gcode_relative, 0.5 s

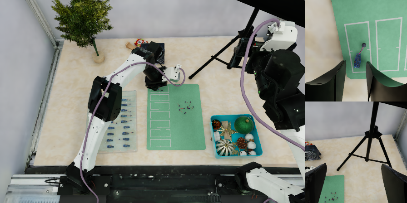R 315 -265 424, 99 -7 -11, -8 -100 -4, 86. L 449 21 29, 2 -44 -90, -99 12 -8, 35. Camera -155 16 959, 49 2 -87, 0 -100 -2

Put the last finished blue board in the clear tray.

T2 G91 G1 X0.1 Y0.2 Z-0.4 A0.0 B0.0 C0.0 S34.3
